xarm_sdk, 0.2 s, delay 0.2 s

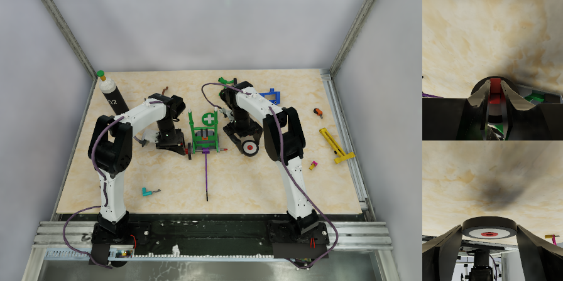R 326 -156 44, -20 -12 -97, 51 -86 1, 70. L 305 109 39, -24 -2 -97, 97 6 -24, 14. Camera -158 -46 946, 49 4 -87, 1 -100 -4
right.set_servo_cartesian([326.0, -156.3, 43.6, 179.7, 13.4, 30.4])
right.set_gripper_position(673)
left.set_servo_cartesian([304.9, 108.9, 38.9, -165.9, 0.4, 93.6])
left.set_gripper_position(134)

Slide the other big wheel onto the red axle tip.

right.set_servo_cartesian([317.7, -157.9, 50.3, 179.9, 15.4, 30.5])
right.set_gripper_position(546)
left.set_servo_cartesian([304.7, 108.8, 38.8, -165.9, 0.4, 93.8])
left.set_gripper_position(0)
